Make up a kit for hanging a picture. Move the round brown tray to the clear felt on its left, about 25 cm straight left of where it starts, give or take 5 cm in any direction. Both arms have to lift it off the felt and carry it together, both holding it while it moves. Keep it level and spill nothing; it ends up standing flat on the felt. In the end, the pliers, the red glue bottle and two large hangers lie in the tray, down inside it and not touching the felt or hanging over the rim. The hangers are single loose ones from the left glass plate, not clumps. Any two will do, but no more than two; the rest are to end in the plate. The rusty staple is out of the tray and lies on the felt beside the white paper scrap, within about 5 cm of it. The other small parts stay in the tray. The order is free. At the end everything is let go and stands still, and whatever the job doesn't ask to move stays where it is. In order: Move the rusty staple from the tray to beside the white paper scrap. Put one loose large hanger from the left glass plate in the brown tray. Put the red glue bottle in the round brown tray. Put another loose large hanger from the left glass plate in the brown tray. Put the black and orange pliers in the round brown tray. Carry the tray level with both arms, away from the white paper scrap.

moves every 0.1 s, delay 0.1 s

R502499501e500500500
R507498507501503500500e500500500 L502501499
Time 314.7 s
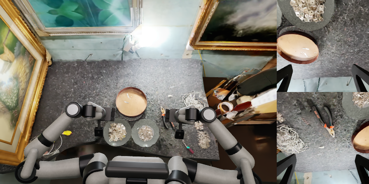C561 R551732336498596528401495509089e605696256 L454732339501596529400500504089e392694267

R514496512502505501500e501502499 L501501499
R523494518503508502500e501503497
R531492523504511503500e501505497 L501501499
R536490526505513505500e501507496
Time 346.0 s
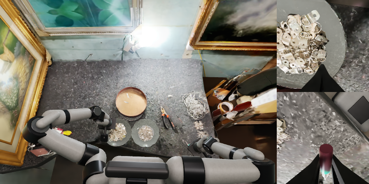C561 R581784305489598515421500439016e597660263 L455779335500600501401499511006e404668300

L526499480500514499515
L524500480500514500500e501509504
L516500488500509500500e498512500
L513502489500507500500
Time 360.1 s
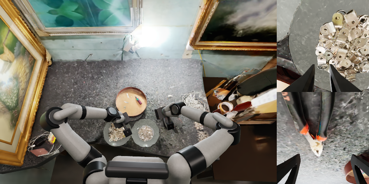C561 R541779361490594534403499474076e588674297 L474783342500600501412500453022e415673311

R513502493 L502499498
R506505495501501500500 Le505495503
R501507497 Le505495503
R501508497501500501500
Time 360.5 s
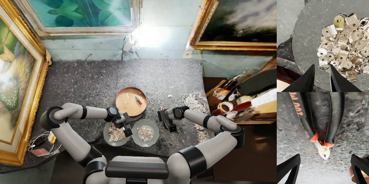C561 R545781359491593535403499477076e590674294 L475783342500600501411501454022e415672312

R501507498
R502506498
R501506498501500500500
R501505498
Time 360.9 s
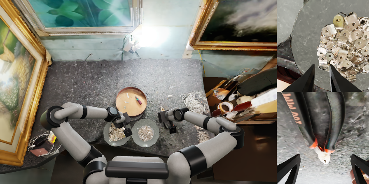C561 R545783358491593537402499478076e590675294 L475783342500600501412501453022e416671312

R502506498
R501504499
hold
hold
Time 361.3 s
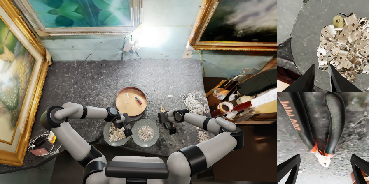C561 R546784357491593536402499479076e591676294 L475783342500600501412501453022e416671312

hold
hold
hold
hold
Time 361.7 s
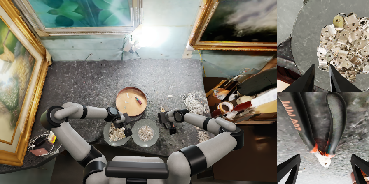C561 R546785358491593537402499478076e590676294 L475783342500600501412501453022e416671312

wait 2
R500502500498500500500 L500502500
R500504500496500499500 L500503500
R501504499495501499500 L499504500
R495503499495500500500 L499504501
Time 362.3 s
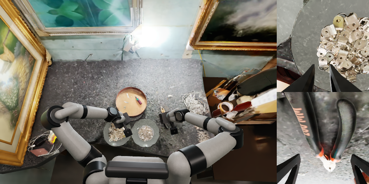C561 R548787357493594533402500478076e590677295 L475783342500600501412501453022e416671312

R497503501494500500500 L499505501500499500500
R497503501495500500500 L500505500
R496503501495500500500 L500505501
R496504499494500500500 L499505502500499500500
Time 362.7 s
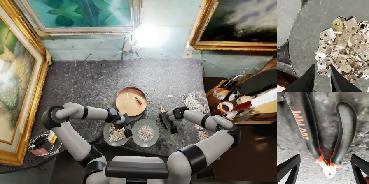C561 R548789357495596526403501478076e588678297 L475785341500600500412500453022e416672313

R496502501495500500500 L499504503
R495500501 L499504503
R495498501 L499505502
R496498500 L499506502
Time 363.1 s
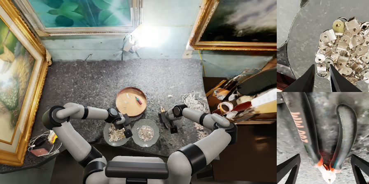C561 R548790357495597523403500477076e587679299 L475786341500600500412500452022e417673313

R497498500 L499507503
R497498500 L500507503
R497499501 L499506503
R500500500 L500500500
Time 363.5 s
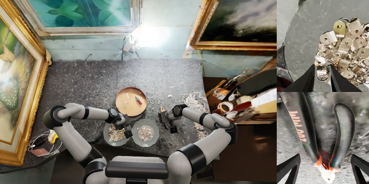C561 R548789357495597522403500478076e587679299 L475788341500600500412500452022e417674314

R500500500
L500499501
L500499501
hold
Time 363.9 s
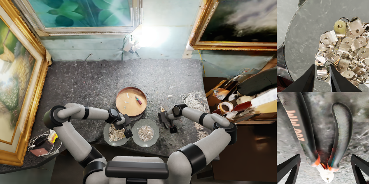C561 R547789357494597522403499477076e587679299 L475788341500600500412500452022e417674314

R501503501 L499499501
R501506501 L499499502
R500508501501500499500 L498500502
R499507501 L498501502
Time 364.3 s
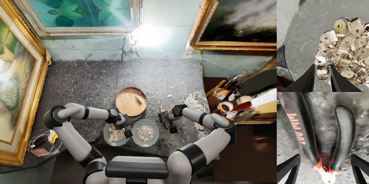C561 R547791356494598521402499478076e587680299 L475788341500600500412500452022e417674314

R500504502501500499461 L499501502499500500478
R502502503501500499461 L499501501499500500478
R499502501501500500475 L499500502500500500486
R499502500501500500482 L499500502500501500486
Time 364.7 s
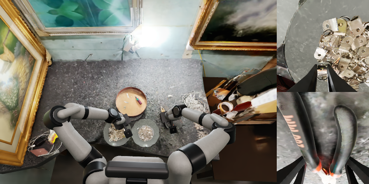C561 R548792357495598522402500479056e586681300 L475788341500600500412500452015e417674314

R499502500501500500482 L499500501500500500486
R499502500501500500482
R500497500 L499495501
R500493500 L499490501
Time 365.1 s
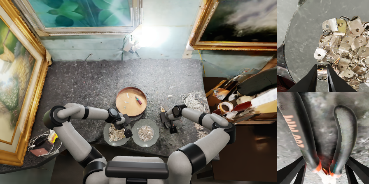C561 R548792357495597522402500479056e587680299 L475787341501600500412501452015e416673313

R499482501 L499481500
R501474502 L501474498
R504480504 L502482498
R504491504 L501493500
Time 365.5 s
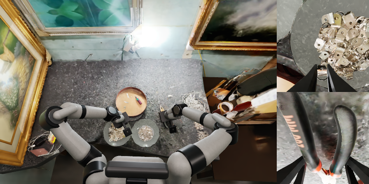C561 R547785357494597522402499478056e587677298 L474780343500600501413501451015e415670311

R502498500 L501499497
L501500496
L501500496
L501500496
L501500497
L501500498
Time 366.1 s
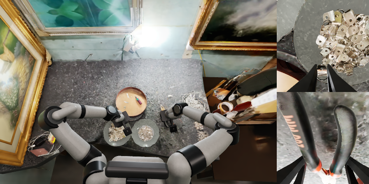C561 R547785357494597522402499478056e587676298 L474780342500600501412501452015e415669311

hold
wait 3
R494495502500499500490 L503499511502506501490
R489489504500498500490 L505499523504512502490
R484485507500497500490 L504499535507515502490
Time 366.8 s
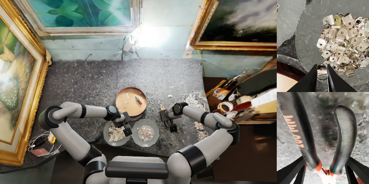C561 R547783357495597522402500478056e587675298 L476779345500600502409501459015e417669312

R481483510500496500490 L504500536508516502490
R476484512501496501490 L507500535507517502490
R476487513501496500490 L508500535507517502490e511509510
R476492512500497500490 L507500536508517501490e509512508
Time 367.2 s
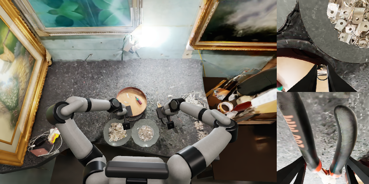C561 R539778360494598521404500473056e584674301 L479778359498599512401501483015e423669317

R474494512501497501490 L506503533506516501490
R475496513501497500490 L506510529505513501490
R476498512500497500490 L506517526505511501490
R474498513500496501490 L504526513502506501490e508525508
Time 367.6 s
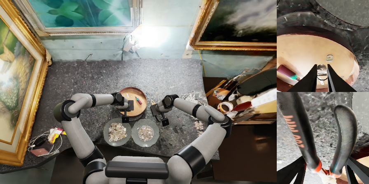C561 R530776365493597522405500469056e580676306 L482781371501598521400500502015e428674320

R473500511500496501490 L501530505e504527505
R473501510500497501490 L500521499499501500514
R474501510500497500490 L500507501500501500512
R474501509500497500490 L500499504501500499510
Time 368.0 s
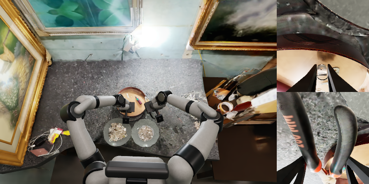C561 R521776370492597521406500465056e574678311 L482789371500598519400500504025e429680322

R473500510500497501490 L500499505
R473500510500496501490 L497487505503500500500
R473500511500496501490 L494475506504500500500
R473500511500496500490 L482474510505500500500
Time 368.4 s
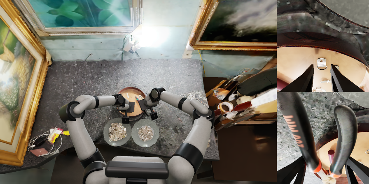C561 R511776374492598520408500461056e567681315 L481785371501598521400500504025e427679320

R473500511500496501490 L472480512505500500500
R472500510501496501490 L465490511504500500500
R473500510500497501490 L466496509503500500500
R473500509500496501490 L467497509503500499500
